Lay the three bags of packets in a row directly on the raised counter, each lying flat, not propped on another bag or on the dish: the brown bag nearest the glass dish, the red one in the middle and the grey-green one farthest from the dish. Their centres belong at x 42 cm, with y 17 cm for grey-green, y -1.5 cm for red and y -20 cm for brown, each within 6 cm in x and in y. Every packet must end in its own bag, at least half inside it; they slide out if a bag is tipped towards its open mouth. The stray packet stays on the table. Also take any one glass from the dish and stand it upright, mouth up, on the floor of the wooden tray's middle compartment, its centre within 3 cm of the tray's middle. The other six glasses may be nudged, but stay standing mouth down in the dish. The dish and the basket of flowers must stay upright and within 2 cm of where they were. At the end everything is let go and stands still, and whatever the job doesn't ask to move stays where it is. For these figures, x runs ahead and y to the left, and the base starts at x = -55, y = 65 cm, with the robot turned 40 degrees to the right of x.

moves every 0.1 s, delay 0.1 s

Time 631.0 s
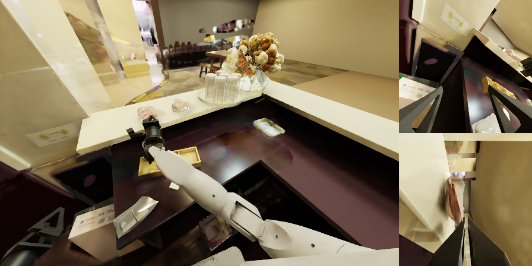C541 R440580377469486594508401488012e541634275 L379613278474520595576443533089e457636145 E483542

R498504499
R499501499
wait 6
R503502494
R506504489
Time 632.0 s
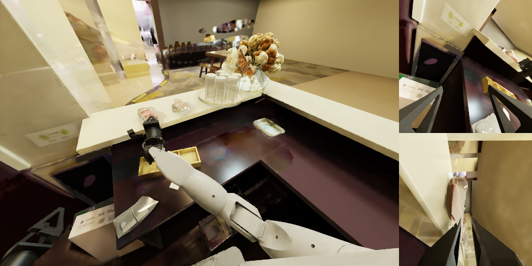C541 R440582377469488594508401490020e542635274 L379613278474520595576443533089e457636145 E483542

R514508481
R518510475
R522510472
R523508470e518517471
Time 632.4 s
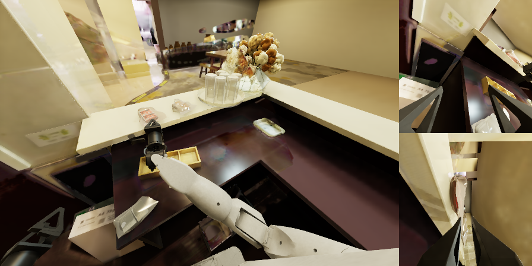C541 R444583369469488594508401490020e546638270 L379613278474520595576443533089e457636145 E483542

R521504471e514515469
R513510472499493498500
R508513475499487495500
R508514481500484493500
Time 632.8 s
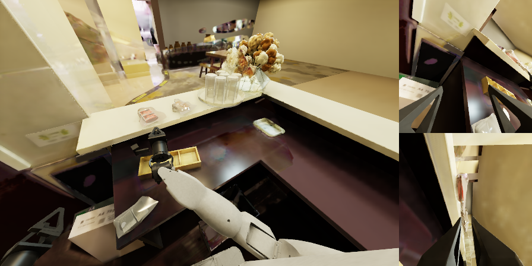C541 R450586357463489592507401491020e554644261 L379613278474520595576443533089e457636145 E483542

R508517486500483492500
R504517486501483492500
R503516484501482492500
R503515484500482492500
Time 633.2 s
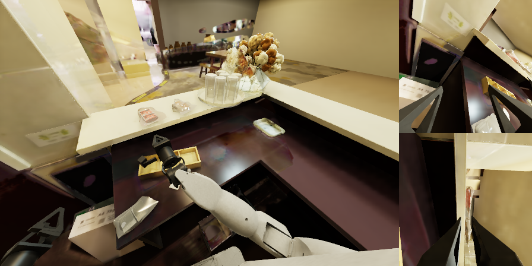C541 R450592350440495580498400492020e569645263 L379613278474520595576443533089e457636145 E483542

R504515484500482492500
R504515486501483493505
R503515486501482493505
R503514485501482492500
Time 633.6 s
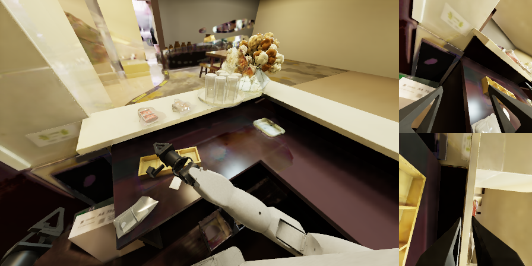C541 R450599342421502561491401492023e582644267 L379613278474520595576443533089e457636145 E483542

R503512486501483492500
R503511486501483493500
R502512485501482493500
R503514486501482492500
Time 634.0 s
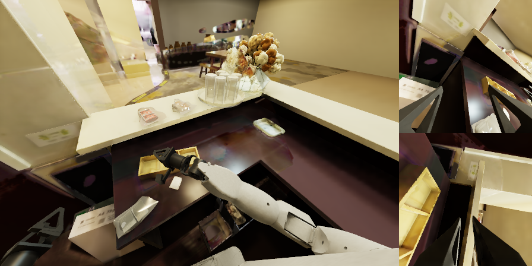C541 R450604335408511538483402488024e591640273 L379613278474520595576443533089e457636145 E483542

R503513487501482493500
R502515487500482492500
R502515487500482492500
R502513487501482493505
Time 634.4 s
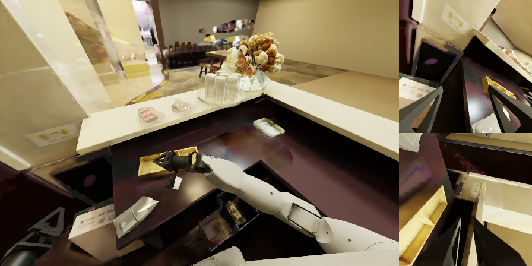C541 R450609327403520512478404483024e597636280 L379613278474520595576443533089e457636145 E483542

R502513488501483493505
R502514487500483492500
R502514487500482492500
R502512488501482493500
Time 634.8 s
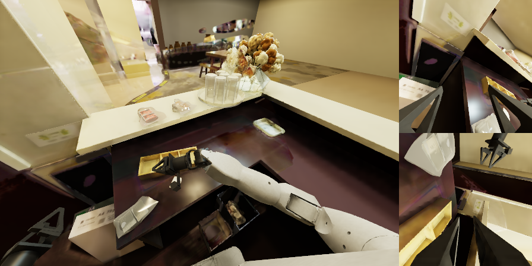C541 R450615320405529486474406476028e598631288 L379613278474520595576443533089e457636145 E483542

R502512489501483493500
R500516488501485493500e501477528
R499520488500486494500e502476528
R500523492501492497500
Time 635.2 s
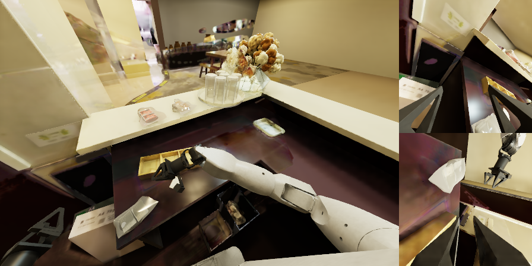C541 R450622312415539464472409469028e597625295 L379613278474520595576443533089e457636145 E483542

R499521500
R499521496e506493505
R499522491e508489509
R502514497
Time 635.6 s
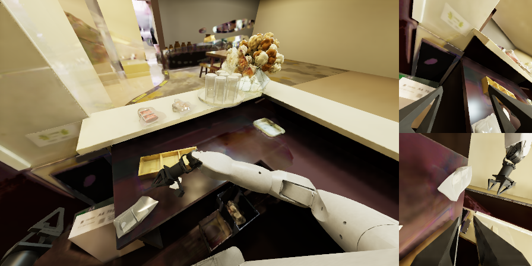C541 R449631307417539460472409468028e597623299 L379613278474520595576443533089e457636145 E483542

R501503509
R500504505e503489510
R500508500e504487512
R501508501
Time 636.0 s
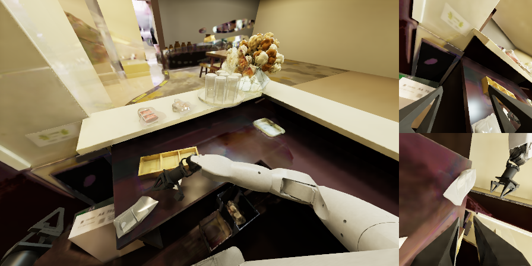C541 R449635306417540460472410468028e599620301 L379613278474520595576443533089e457636145 E483542

R500503506
R500505502
R500506500e502490509
R500503501e502489510
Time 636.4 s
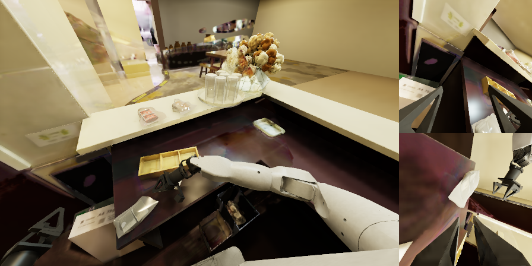C541 R448637307417540461472410467028e599618302 L379613278474520595576443533089e457636145 E483542

R502501503
R501494509
R502499505
R502500503
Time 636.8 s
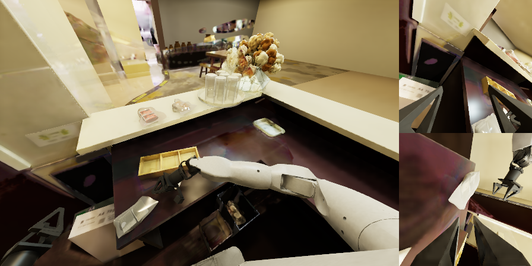C541 R448638306417540461472410467028e600616304 L379613278474520595576443533089e457636145 E483542

R501501502
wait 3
R498504497
R496509495500499499500
R493513492
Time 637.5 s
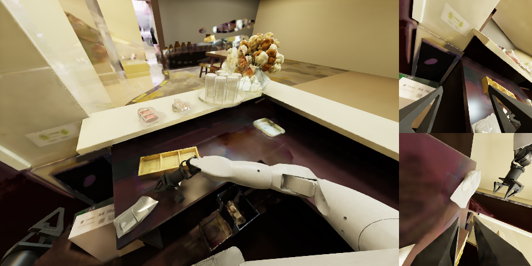C541 R449639307417541461471410467028e600616304 L379613278474520595576443533089e457636145 E483542

R490515488e492499503
R487510484e491499504
R488508484
R485499488
